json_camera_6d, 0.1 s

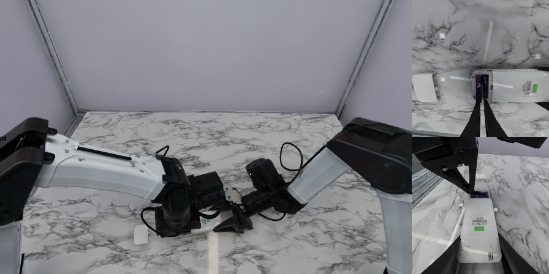R 27 231 693, -87 45 18, -17 -65 74, 54. L -71 239 647, -5 60 80, 98 -11 15, 5. Camera 638, 1 -76 -65
{"right": {"position": [0.027, 0.231, 0.693], "rotation": [-0.452, -0.617, -0.644, -0.174, -0.647, 0.743], "gripper": 0.054}, "left": {"position": [-0.071, 0.239, 0.647], "rotation": [-0.175, -0.790, 0.587, 0.983, -0.108, 0.148], "gripper": 0.005}}

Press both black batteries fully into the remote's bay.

{"right": {"position": [0.027, 0.231, 0.693], "rotation": [-0.452, -0.617, -0.644, -0.174, -0.647, 0.743], "gripper": 0.014}, "left": {"position": [-0.078, 0.246, 0.658], "rotation": [-0.184, -0.783, 0.595, 0.981, -0.109, 0.160], "gripper": 0.004}}
